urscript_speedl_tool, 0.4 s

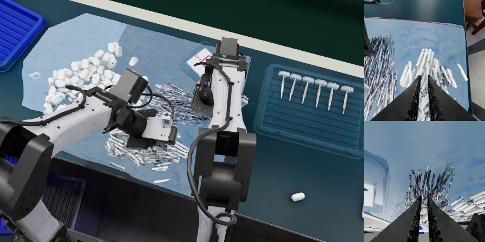R 39 860 374, -33 94 8, -26 -1 -97, 13. L -48 847 265, 59 79 -15, -23 -1 -97, 15. Camera 890, 0 93 36, 100 0 0

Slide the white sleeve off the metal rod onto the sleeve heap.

speedl(in_tool([0.027, 0.038, -0.094, -0.04, 0.11, -0.08]), a=5) # right
rq_move(131) # right
speedl(in_tool([0.012, -0.002, -0.122, 0.00, 0.00, 0.01]), a=5) # left
rq_move(48) # left
